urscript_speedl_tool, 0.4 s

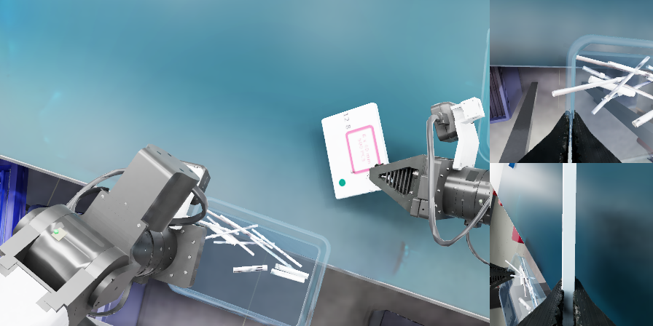R 163 621 172, -75 56 35, 64 75 19, 7. L -73 649 93, 28 95 16, 93 -22 -29, 4. Camera 699, 0 96 29, 100 0 0

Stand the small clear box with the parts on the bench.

speedl(in_tool([-0.014, 0.018, -0.007, 0.04, 0.08, 0.23]), a=5) # right
rq_move(255) # right
speedl(in_tool([0.178, -0.157, 0.022, 0.05, 0.16, -0.12]), a=5) # left
rq_move(255) # left
